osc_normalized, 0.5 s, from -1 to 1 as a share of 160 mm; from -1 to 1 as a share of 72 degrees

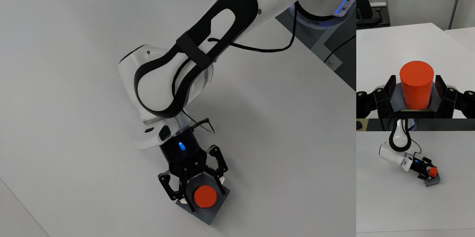R 674 212 111, 22 90 -38, 97 -24 -1, 68. Camera 732 187 984, -15 -17 -97, -74 67 0

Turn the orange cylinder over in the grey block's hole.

[-0.004, -0.006, -0.036, 0.212, -0.046, 0.000, -0.56]
